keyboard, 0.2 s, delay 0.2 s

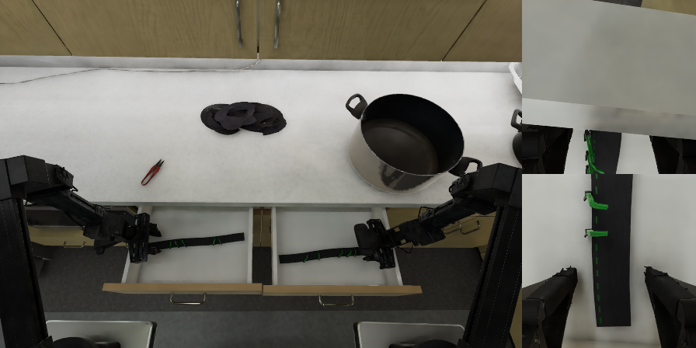R 358 905 186, -25 97 -3, -8 1 100, 50. L -339 901 206, 19 98 3, -15 0 99, 48. Camera 766, 1 89 46, 100 -1 0

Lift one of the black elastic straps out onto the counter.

R> r1 x1 L> x1
